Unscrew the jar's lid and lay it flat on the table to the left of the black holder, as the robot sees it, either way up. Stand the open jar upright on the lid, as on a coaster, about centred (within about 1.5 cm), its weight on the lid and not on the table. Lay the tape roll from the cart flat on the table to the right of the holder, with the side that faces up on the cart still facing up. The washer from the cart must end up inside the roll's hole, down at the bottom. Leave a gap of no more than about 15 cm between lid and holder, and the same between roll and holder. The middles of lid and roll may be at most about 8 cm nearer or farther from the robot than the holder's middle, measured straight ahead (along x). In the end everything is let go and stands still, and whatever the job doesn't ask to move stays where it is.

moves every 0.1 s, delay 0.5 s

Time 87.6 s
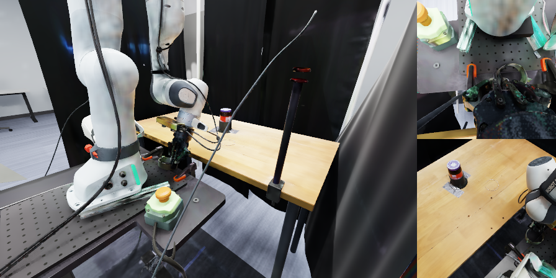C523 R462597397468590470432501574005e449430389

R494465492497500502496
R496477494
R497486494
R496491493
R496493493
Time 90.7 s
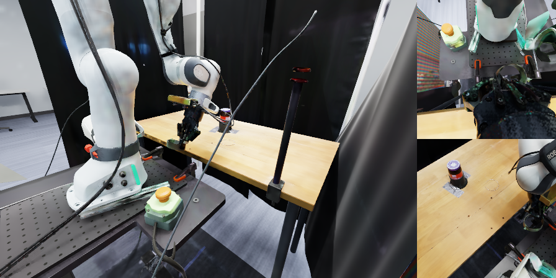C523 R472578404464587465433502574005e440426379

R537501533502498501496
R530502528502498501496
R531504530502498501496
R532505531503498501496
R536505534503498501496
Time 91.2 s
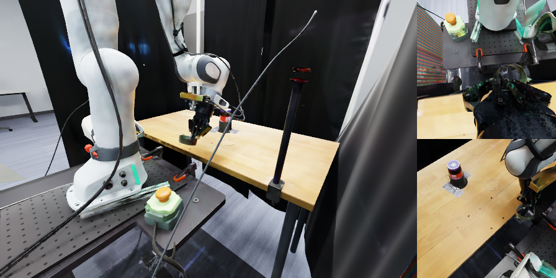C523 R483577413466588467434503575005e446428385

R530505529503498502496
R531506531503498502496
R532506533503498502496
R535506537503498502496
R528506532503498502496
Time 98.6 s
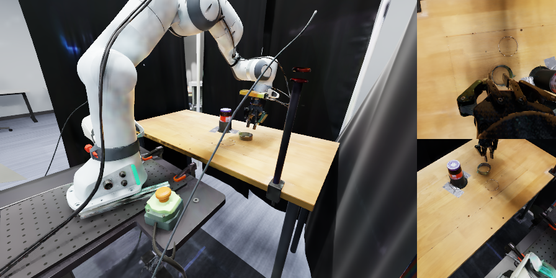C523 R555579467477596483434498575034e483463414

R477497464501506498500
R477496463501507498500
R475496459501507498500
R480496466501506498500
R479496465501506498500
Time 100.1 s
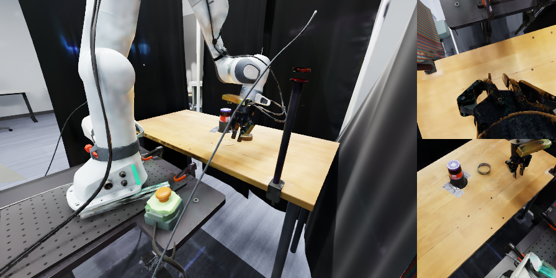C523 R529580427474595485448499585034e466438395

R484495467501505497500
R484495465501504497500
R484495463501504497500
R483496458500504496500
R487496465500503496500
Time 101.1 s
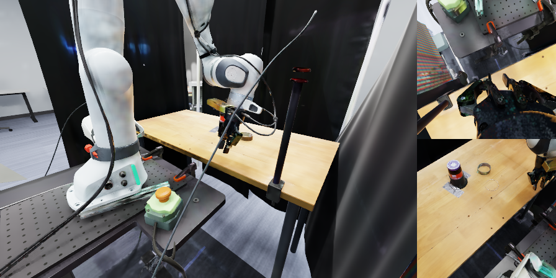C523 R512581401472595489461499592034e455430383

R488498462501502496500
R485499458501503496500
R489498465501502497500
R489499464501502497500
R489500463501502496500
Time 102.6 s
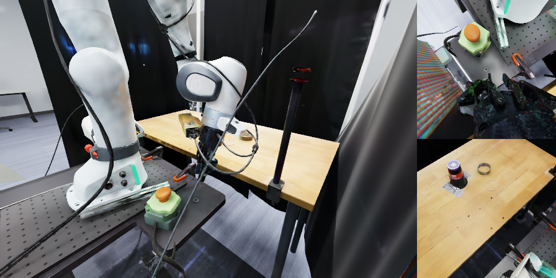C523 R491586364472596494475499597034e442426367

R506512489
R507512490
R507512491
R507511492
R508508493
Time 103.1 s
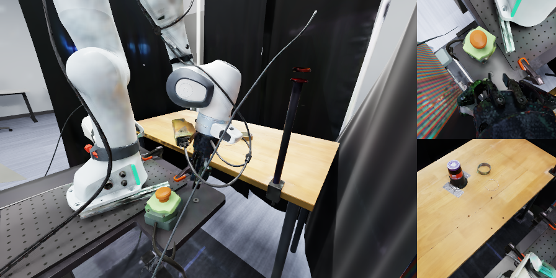C523 R487588359474596495477499597034e443426366

R508505494
R509503495
R510501495
R511501496
R511501496
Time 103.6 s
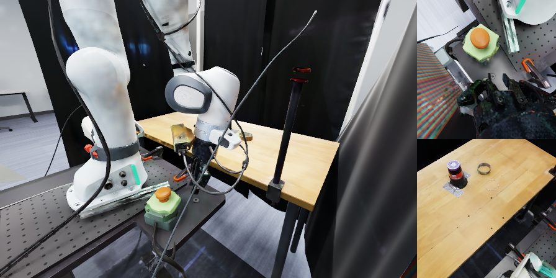C523 R487592357473596494477499597034e448427368

R509501496
R507501496
R504501498
R502500499
hold
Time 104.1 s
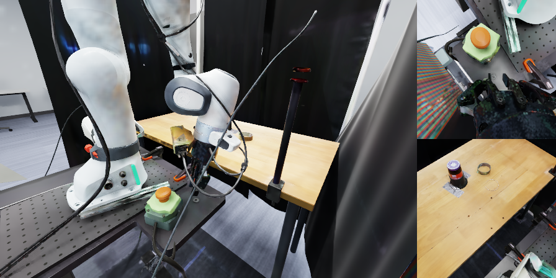C523 R487593357474596494477499597034e450428368

hold
hold
hold
R498506501
R497512501500501499500
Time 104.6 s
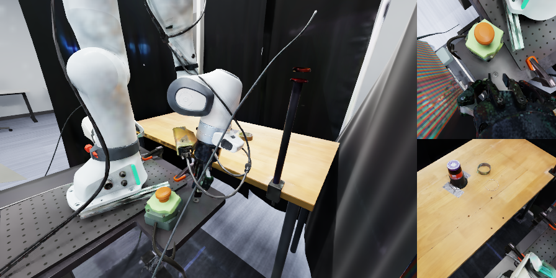C523 R489593356474596494476500597034e452428369

R496513501
R494515501
R493515502500501500500
R494514503
R494512503
R494510503
R495508502
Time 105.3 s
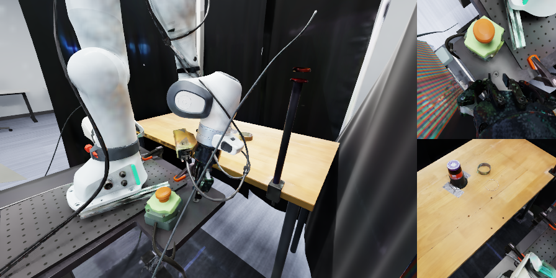C523 R489595356475597494477500597034e454429370

R497507502
R497506502
R498505501
R498504501
R499504500
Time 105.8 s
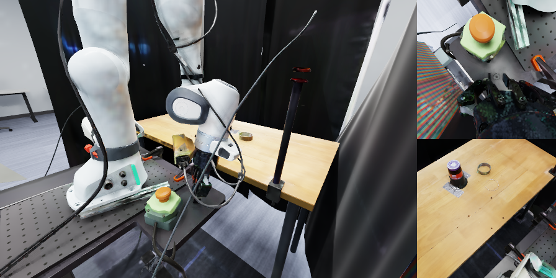C523 R488599356475597494478500598034e460431373

R499503500
R499503501
R500502501
hold
hold
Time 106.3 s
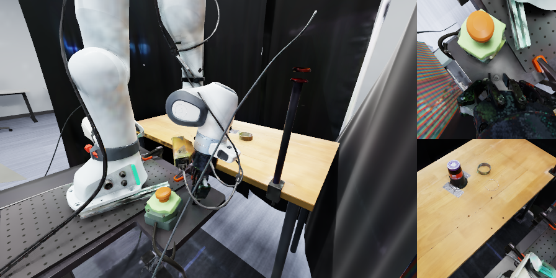C523 R487601356475597494478500598034e463432374

hold
hold
hold
hold
hold
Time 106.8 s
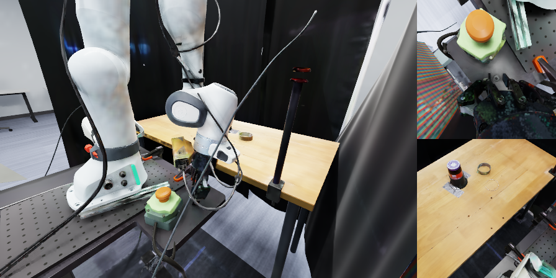C523 R487601356475597494478500598034e464433374

hold
R500500500
R500499500
R500499500500500500466
R500499500500500500466
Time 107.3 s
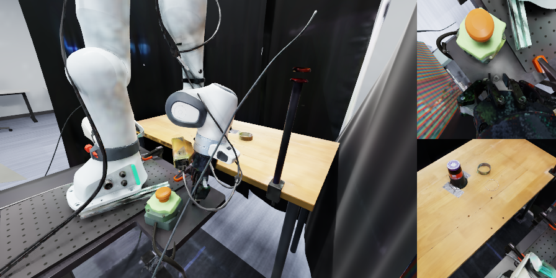C523 R487601356475597495478500598034e464433374

R499497500500500500469
R500500500500500500480
R500500500500500500482
R500500500500500500482
R500500500500500500482
R501489501
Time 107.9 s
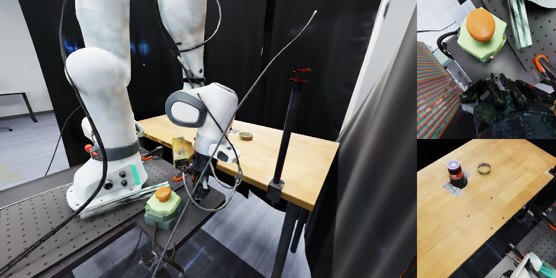C523 R488601356476597495479500598020e463432373

R502478502
R503464503
R502452507500500501490
R500459509
R498469510
R495481508
R491490506
R489494504
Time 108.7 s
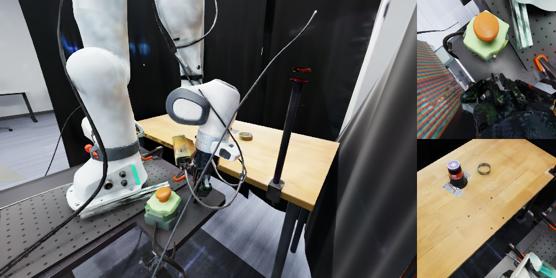C523 R489598354476597493477501597019e459431372

R490496503
R492496503
R496496504
R498497503
R500498502
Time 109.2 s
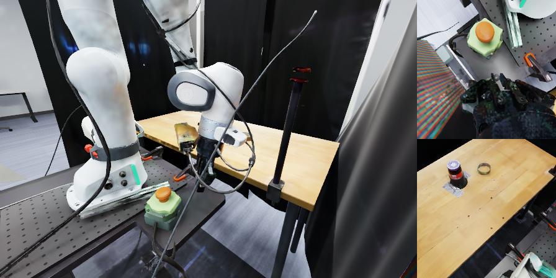C523 R491590356477597495477500597019e446427367

hold
hold
R501501498
R501501498
R501501498
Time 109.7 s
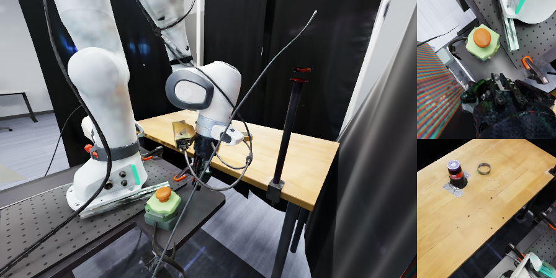C523 R489589357475597494478500598019e443426366

R501501498
R501501498
R501501498
R501501498
R506498509
R511496519500498500490
R517492532500497500490
R521489543500497500490
R523487548501497499490
R523487550
R523487550501498499490
R522487550501498500490
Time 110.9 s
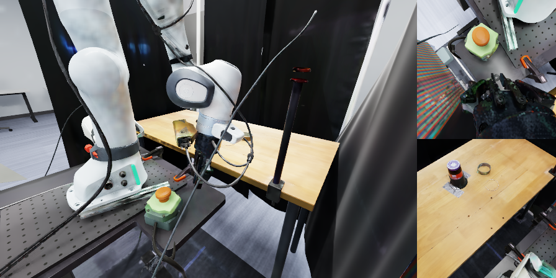C523 R490588359476597494477500597019e443426366

R516491539
R516493539501499500490
R517495540501498500490
R520495545501498501490
R516498537
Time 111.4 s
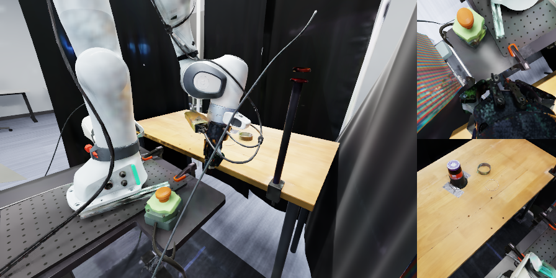C523 R498584373478597492472501596019e444426369

R517500539500498501490
R517502541500498501490
R519501546501498501490
R515502538
R516503540500498502490
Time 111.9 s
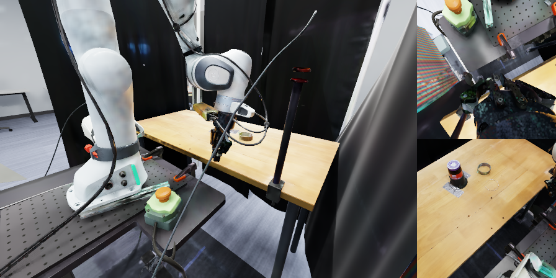C523 R505580387480598493468500595019e445427372

R517504542500498501490
R520505548500497501490
R515506540
R515507541501498502490
R516508543501498502490
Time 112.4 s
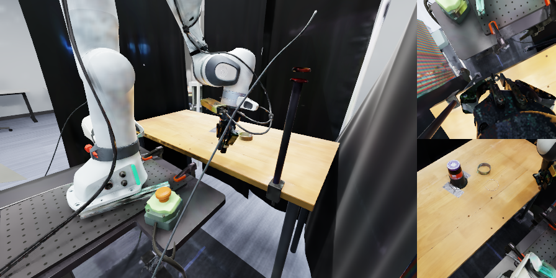C523 R512579399481598492464500593019e449428378

R519508548501498502490
R515508540
R515509543501498502490
R516509545501498502490
R518509550501497501490
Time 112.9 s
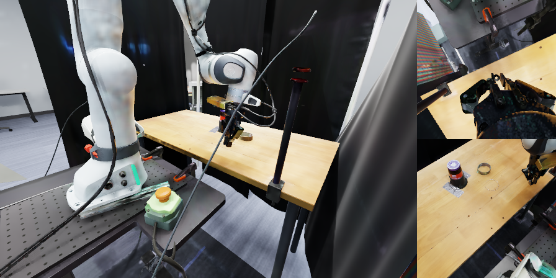C523 R519578411482598491459501591019e453430384

R514509542
R514510543501498502490
R515510545501498502490
R517510550502498502490
R513509542
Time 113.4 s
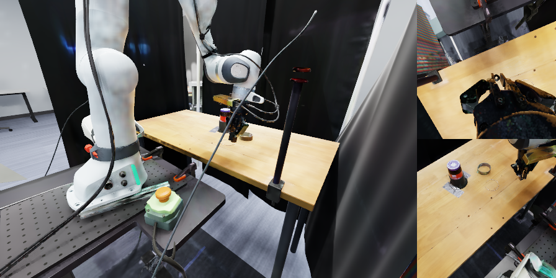C523 R526579424484598490455501589019e459433391

R513510544501498502490
R514511546501498502490
R517511552501497502490
R513511543501498502490
R514512545501498502490
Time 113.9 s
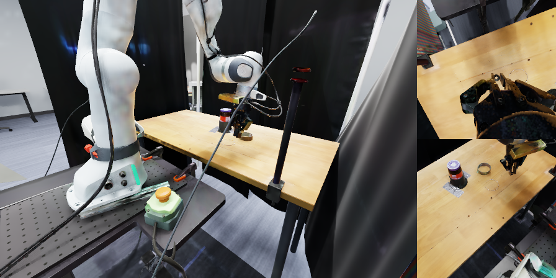C523 R533579437486598490451502587019e463438398

R515512546501498502490
R517512551502497502490
R512511543502498502490
R512515542501498502490
R510516539501498503490
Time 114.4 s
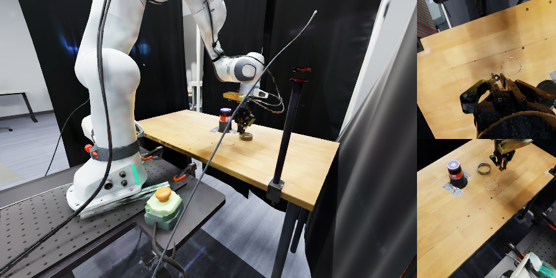C523 R539579450487599489447502585019e468443404

R510517538501498503490
R509517536501499502490
R507516532501499502490
R504515525
R501516521
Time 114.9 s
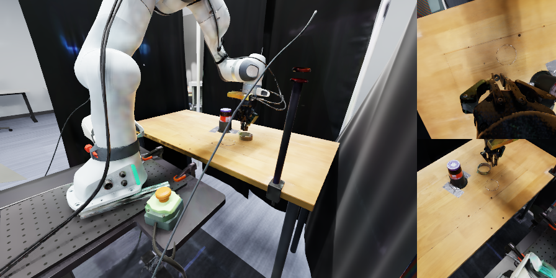C523 R546580462488599489443502582019e472449410

R499517517
R498518515502500503490
R497519515502500503490
R497519515502500503490
R497519515502500503490
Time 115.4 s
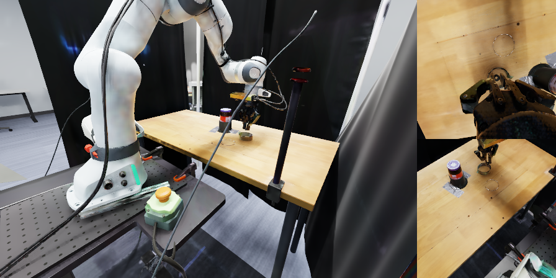C523 R550582470489599489441503581019e475455415

R497516514502500502490
R496514513502500502490
R496511512502500502490
R495510512502500502490
R495510511502501502490
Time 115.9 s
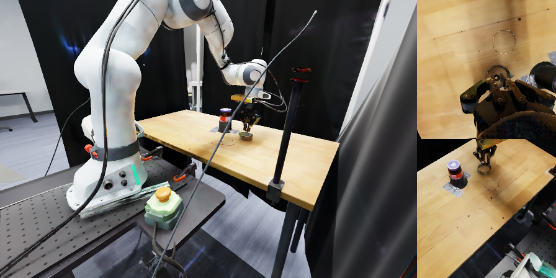C523 R551585472489599488441503581019e477458416

R495510511502501502490
R495509509502501502490
R497507507
R500504504
R501501502
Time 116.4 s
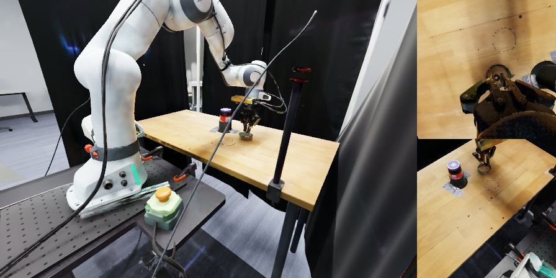C523 R552586472489599488441503580019e478460417

R502499500
R501498500
hold
hold
hold
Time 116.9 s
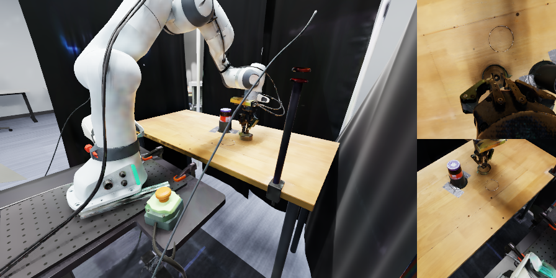C523 R550589475487599489441501581019e478462418

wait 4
R501503499
R502506499
R503511499
R504515500
R504515501
R503515501
R503514502
R503512503
R504512503
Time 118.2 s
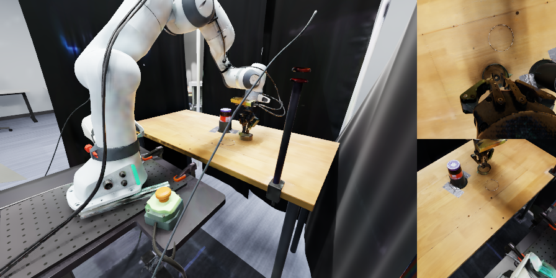C523 R551589475487599490442500581019e479462418

R504512503
R504512503
R504511503
R504510503
R504508503
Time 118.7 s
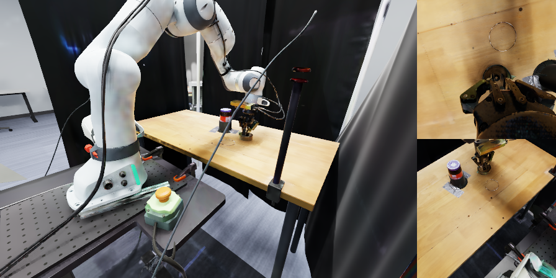C523 R550593475487599490442501581019e480464419

R504506503501499500514
R504505503501499500507
R504505503501499500507
R503505503
R502504502
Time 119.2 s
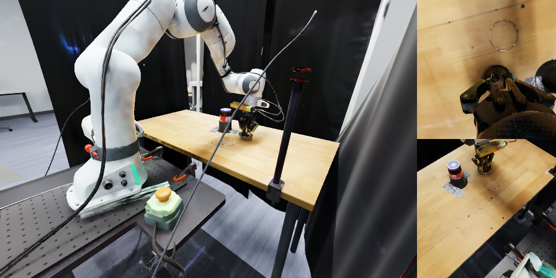C523 R550596474487599489442501581019e480465419

R501502501
hold
hold
hold
hold
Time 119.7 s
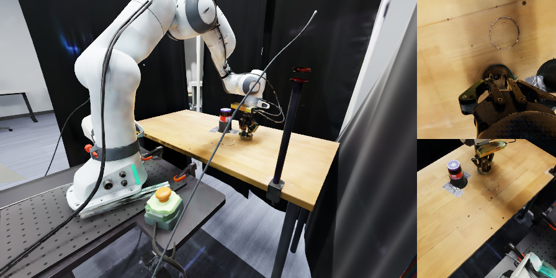C523 R551597475487599490441500581025e481466420

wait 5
R498490497
R496480494
R495461494501501499540
R493443493502502497540
R488429496502504496540
R483423498502505496540
R474425506501506495537
R467430514501506495527
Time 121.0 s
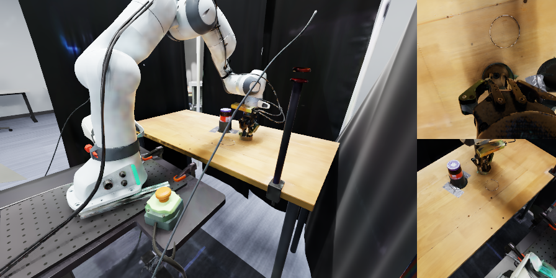C523 R552596476487599491441500581027e480465419

R462446519500506496518
R461460520499505496509
R464471520498505496500
R474483509497504497500
R475489510497504497500
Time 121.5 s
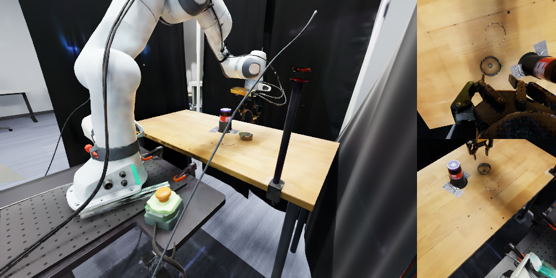C523 R552573481493600498443498582071e474454414

R475492513496503497500
R471492519497503497500
R476492516497503497500
R475493520497502497500
R476495522497502497500
